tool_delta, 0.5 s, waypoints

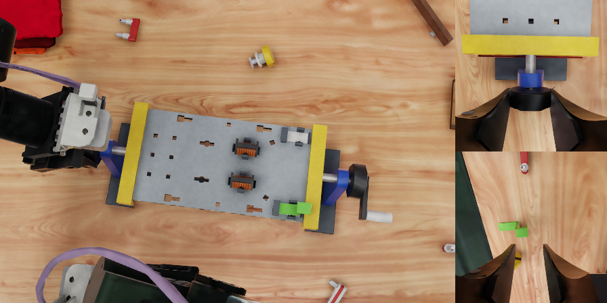R -85 680 -29, -42 91 6, 9 -2 100, 33. L -184 645 167, 70 71 -8, -12 1 -99, 44. Camera 755, 0 97 24, 100 0 0

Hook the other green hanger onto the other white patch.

R495492509504495492501 L500500500500500500456
